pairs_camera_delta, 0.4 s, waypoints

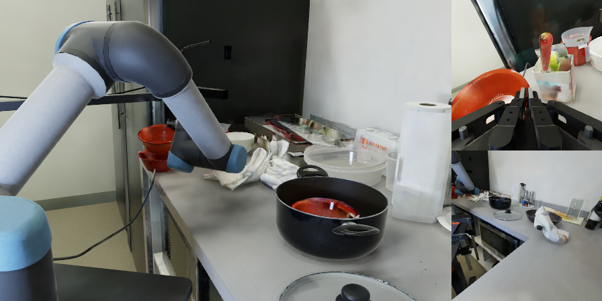R -147 -65 1396, -22 12 97, 95 27 18, 3. Camera 455, 0 -96 -27

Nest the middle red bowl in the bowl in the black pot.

position x=+127 y=+1 z=-67 rotation rx=-5.0 ry=+5.7 rz=+3.0 grip=-3
